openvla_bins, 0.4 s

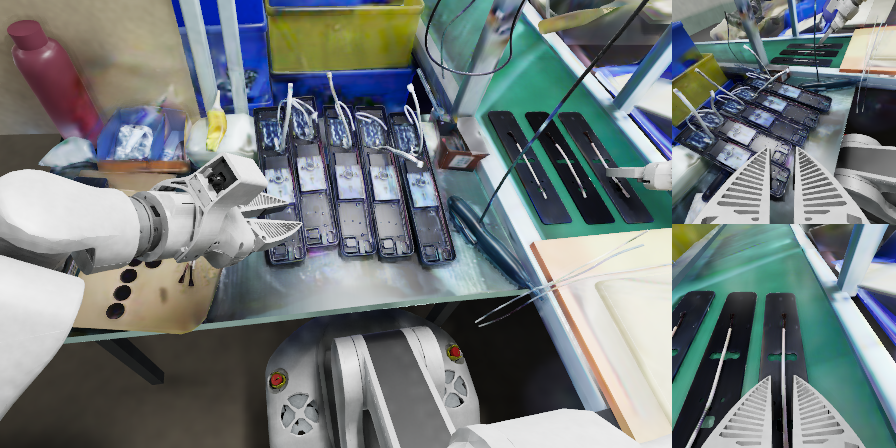R 679 -126 968, -14 -13 98, 99 -6 13, 25. L -75 -10 599, 46 -5 88, 55 80 -25, 30. Camera 706, 7 -56 -82

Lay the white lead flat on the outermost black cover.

130 111 94 130 127 127 55 128 128 128 128 128 128 67
